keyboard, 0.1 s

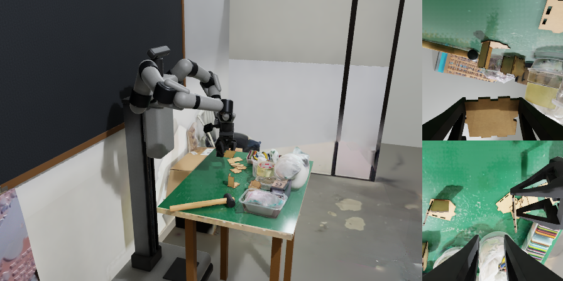R 76 640 1708, 3 95 30, 10 -30 95, 25. L 87 734 1789, 12 46 -88, 95 21 24, 51. Camera 832, 0 34 94, 100 0 0

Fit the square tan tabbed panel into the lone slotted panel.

R> f1 L> a3 f2 e1 x10
